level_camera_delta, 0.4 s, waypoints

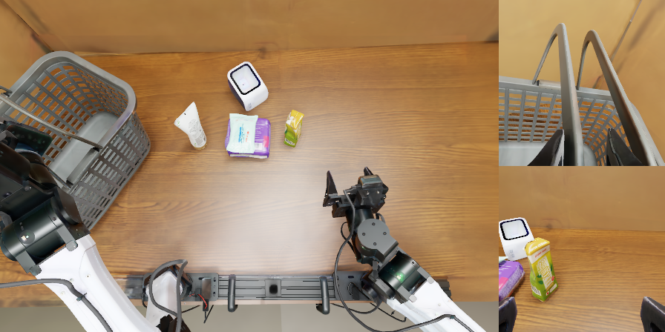R 202 701 221, -10 17 98, 99 0 10, 85. L -437 458 230, -70 25 67, 61 -29 74, 26. Camera 899, -4 94 33, 100 4 0

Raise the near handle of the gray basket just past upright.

R499499500500500500501 L497507510489494509499
